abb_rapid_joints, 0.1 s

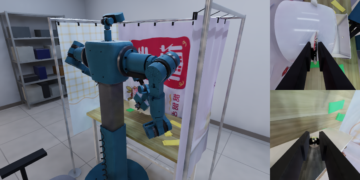R joints 106 -95 29 110 14 -84 72, 288 -1 133, 22 57 -79, 0 81 58, 18. L joints 34 94 -49 -87 -58 100 25, 464 75 266, 0 -53 -85, -100 -1 1, 12. Camera -692 -782 750, 72 60 -34, 64 -77 0
T_ROB_R: MoveAbsJ [106.0,-94.9,28.7,110.0,14.3,-83.7,71.7], vmax, fine, tool0;
T_ROB_R: g_MoveTo 18.4;
T_ROB_L: MoveAbsJ [34.1,93.6,-49.0,-86.7,-58.1,100.1,25.1], vmax, fine, tool0;
T_ROB_L: g_MoveTo 12.1;

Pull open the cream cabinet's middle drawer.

T_ROB_R: MoveAbsJ [105.7,-94.8,28.5,110.3,14.1,-83.5,71.7], vmax, fine, tool0;
T_ROB_R: g_MoveTo 5.6;
T_ROB_L: g_MoveTo 7.2;
